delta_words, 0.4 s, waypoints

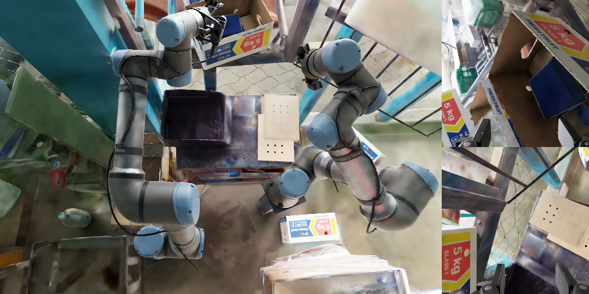R 268 868 536, -1 90 43, 36 40 -84, 54. L -14 841 733, 40 61 68, -29 79 -54, 69. Camera 2031, 0 95 30, 100 0 0

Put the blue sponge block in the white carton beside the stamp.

R right 0 tipaway 0 open 1 L right 1 up 22 near 13 tipaway 0 open 1
